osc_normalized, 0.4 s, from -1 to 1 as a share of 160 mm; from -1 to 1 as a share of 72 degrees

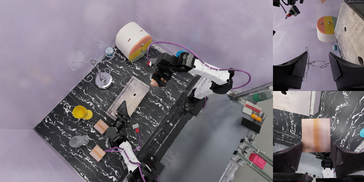R 266 -184 251, 32 21 -92, 23 -96 -14, 73. L 349 73 240, 9 -100 0, 1 0 -100, 59. Camera 207 161 1056, 16 -23 -96, -79 -62 1

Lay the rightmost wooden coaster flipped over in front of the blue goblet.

[-0.136, -0.203, -0.147, -0.065, 0.021, -0.224, 0.28, 0.000, 0.000, 0.000, 0.000, 0.000, 0.000, -0.32]
